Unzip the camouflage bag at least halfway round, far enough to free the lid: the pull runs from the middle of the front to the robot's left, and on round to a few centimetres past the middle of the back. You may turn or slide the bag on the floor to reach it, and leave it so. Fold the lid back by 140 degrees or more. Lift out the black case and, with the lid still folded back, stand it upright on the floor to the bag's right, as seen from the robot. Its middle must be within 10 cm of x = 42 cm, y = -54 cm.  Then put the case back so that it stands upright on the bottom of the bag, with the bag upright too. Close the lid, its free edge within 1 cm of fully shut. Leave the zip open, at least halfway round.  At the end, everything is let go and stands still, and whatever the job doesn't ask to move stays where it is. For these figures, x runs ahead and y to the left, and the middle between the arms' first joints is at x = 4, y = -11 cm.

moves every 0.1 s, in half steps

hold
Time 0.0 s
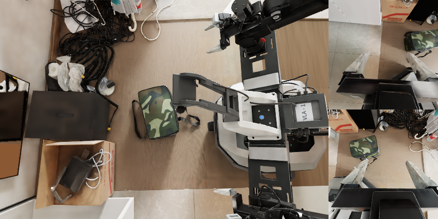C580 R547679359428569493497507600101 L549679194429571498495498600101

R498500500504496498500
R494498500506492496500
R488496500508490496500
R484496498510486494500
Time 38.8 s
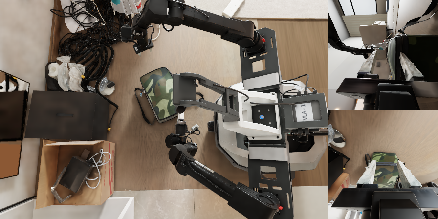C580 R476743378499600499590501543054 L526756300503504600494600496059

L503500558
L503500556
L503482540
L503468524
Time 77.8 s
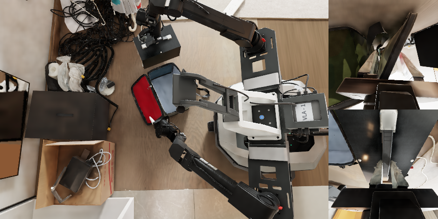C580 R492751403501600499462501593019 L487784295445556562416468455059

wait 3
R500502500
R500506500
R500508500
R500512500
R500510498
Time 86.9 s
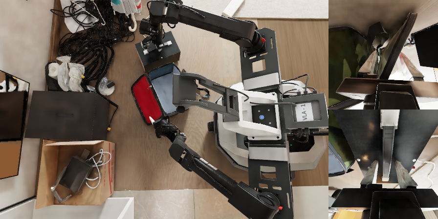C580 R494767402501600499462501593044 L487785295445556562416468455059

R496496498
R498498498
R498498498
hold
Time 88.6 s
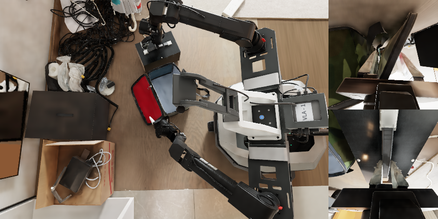C580 R493767402501600500462500593019 L487785295445556562416468455059

R500502494
R500502496
R500502496
R498500496
R498500496
R498500496
R498500496
R496494498
R492490502
R492486504
R488482506
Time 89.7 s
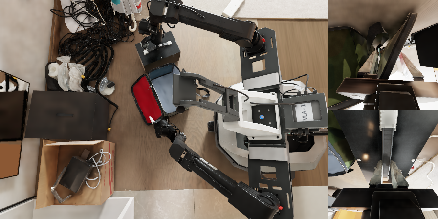C580 R493767402502600500462501593019 L487785295445556562416468455059

R486478508
R484474510
R484474510
R484474508
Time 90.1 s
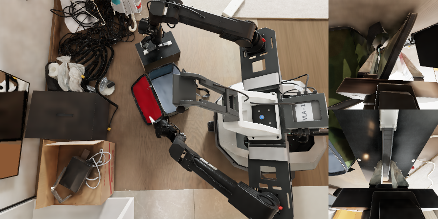C580 R493767402503600499462502593019 L487785295445556562416468455059

R484474508
R484474508
R484474508
R484474508
R484476508
R484478508
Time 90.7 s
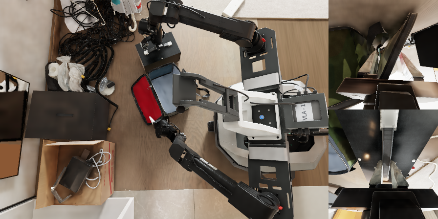C580 R494766400504600497462505593019 L487785295445556562416468455059

R482480510506500504490
R480480514506500506490
R480482514506500506490
R482486516506500506490
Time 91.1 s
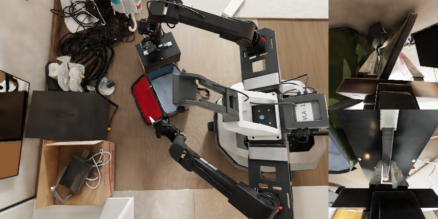C580 R494765400504600497462505592019 L487785295445556562416468455059

R488490514504500504490
R492494512
R498496510
R500498506
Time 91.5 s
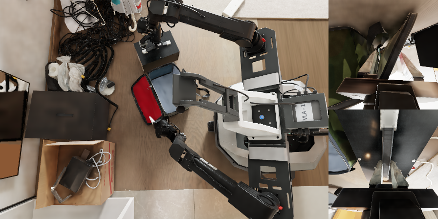C580 R492764401502600498462502593019 L487785295445556562416468455059

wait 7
R500498500
R500494500
R500482500
R500472500
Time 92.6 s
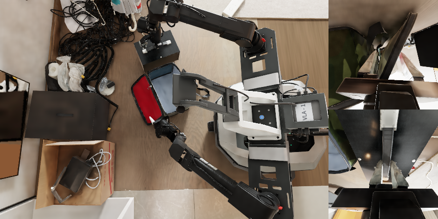C580 R492763401502600498462503593019 L487785295445556562416468455059

R498458502
R496448504
R494438504
R494434504
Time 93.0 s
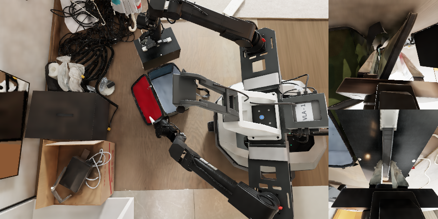C580 R493754401503600498462503593019 L487785295445556562416468455059

R492434504
R492434504
R494434504
R496434502
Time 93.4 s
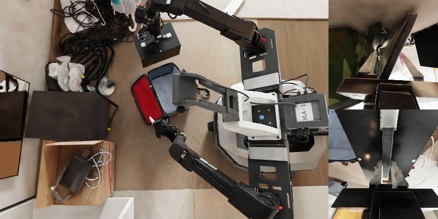C580 R492743401503600498462503593019 L487785295445556562416468455059

R496434502
R496436502
R494436504
R494436504
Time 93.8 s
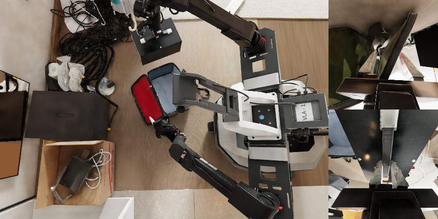C580 R492733401503600498462503593019 L487785295445556562416468455059

R494438502
R494440498502504504490
R496450488502508504490
R500460480502514504490
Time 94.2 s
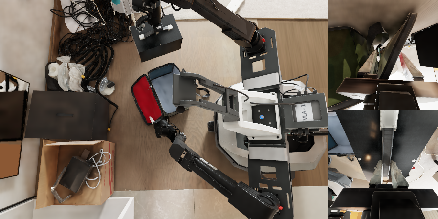C580 R493723400502600498467502594019 L487785295445556562416468455059

R503474466502520502490
R507486454500524500490
R509496442498524500490
R511500436496526500490
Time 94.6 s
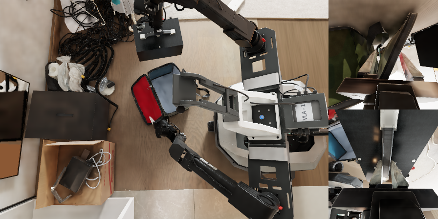C580 R495721395503600500483501599019 L487785295445556562416468455059

R507500434498526502490
R507498436498524502490
R507498438498522502490
R509500436498522502490
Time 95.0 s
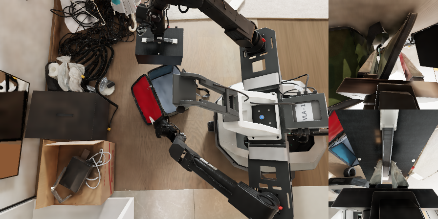C580 R498721385502600499505501600019 L487785295445556562416468455059

R509502434498524502490
R511502432496524500490
R511502430496524500490
R511502430496524500490
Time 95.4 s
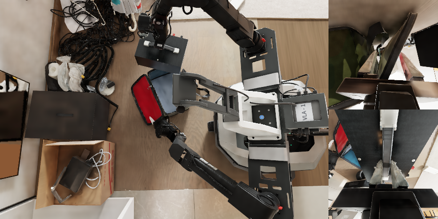C580 R500720375502600500529500596019 L487785295445556562416468455059

R511504430496524500490
R513504430496524500490
R513504430496524500490
R514504428496524500490
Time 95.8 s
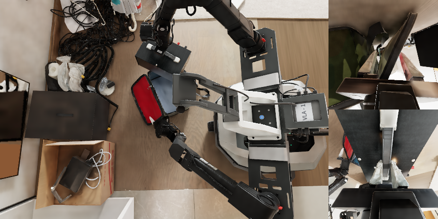C580 R502720367501600500547499588019 L487785295445556562416468455059

R516504428496522500490
R516504424496520498490
R516506424494520498490
R518506424494522498490
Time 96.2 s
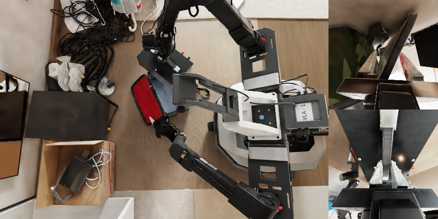C580 R505720356500600501567499574019 L487785295445556562416468455059

R520506424496522498490
R520506424496522498490
R520506422494520498490
R522508420494520498490
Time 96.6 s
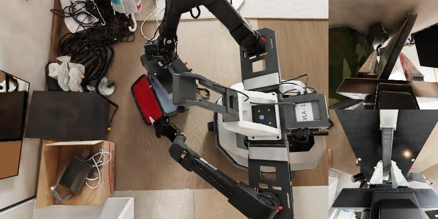C580 R507719347499600501582500558019 L487785295445556562416468455059

R524510419494520496490
R526510425496516496490
R525512439496506494490
R521516448496502494490
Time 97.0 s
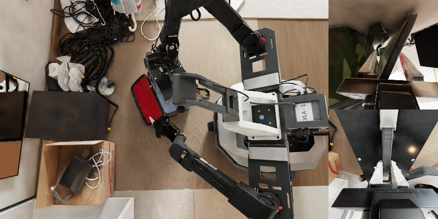C580 R508719340499600500589501546019 L487785295445556562416468455059

R519520452498504496490
R517522456498502496490
R515524462
R515524468496494496490
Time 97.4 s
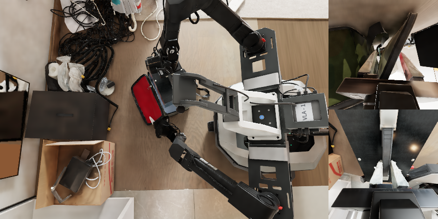C580 R509722336499600500591501541019 L487785295445556562416468455059

R517526472498494496490
R517526476498494496490
R518524478498494494490
R518522478498494494490
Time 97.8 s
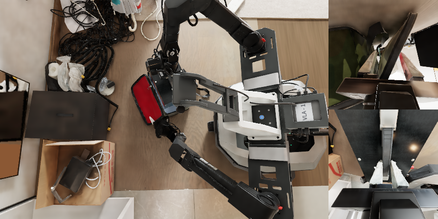C580 R509724336498600500592502540019 L487785295445556562416468455059

R518518480498494494490
R514514480498494496490
R514512478498494496490
R514510478498494496490
